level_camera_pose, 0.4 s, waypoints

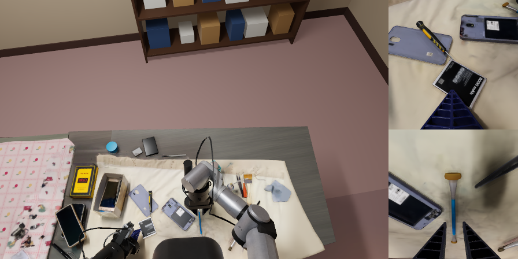R 9 1273 271, 0 97 -23, 100 2 9, 25. L -258 1277 198, 42 64 64, 84 0 -55, 0. Camera 1320, -1 88 48, 100 1 0
R502818318500597477600502509025 L435819300542564564584500445000

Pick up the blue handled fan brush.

R501819319502597475600500509024 L436820300543564564583500444000
